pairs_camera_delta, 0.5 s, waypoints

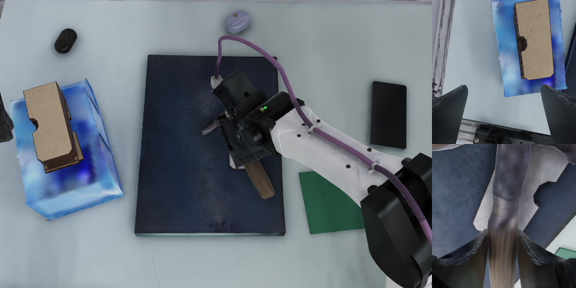R 61 22 889, -13 9 99, 91 -38 16, 31. L -351 -26 648, -13 -29 95, 98 -18 8, 84. Camera 880, 0 -39 -92

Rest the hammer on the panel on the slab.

R: position x=+2 y=+6 z=+2 rotation rx=-0.8 ry=+0.3 rz=-0.2 grip=-13 | L: position x=+0 y=+0 z=+0 rotation rx=+0.1 ry=+0.0 rz=+0.0 grip=-1
